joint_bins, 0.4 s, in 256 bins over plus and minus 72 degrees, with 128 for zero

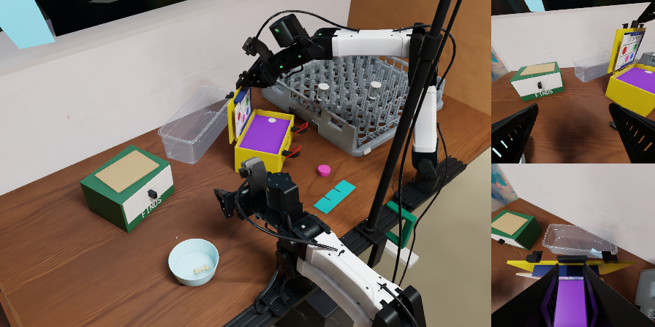R joints 30 106 95 -25 -4 -4, 470 19 266, 68 45 -58, 56 -83 0, 30. L joints -3 1 0 -9 -1 1, 242 245 159, 99 -1 -16, -2 -100 -6, 96. Camera -356 698 881, 58 -48 -66, -63 -77 0

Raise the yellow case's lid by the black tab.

128 134 136 127 128 128 80 128 128 128 128 128 128 254
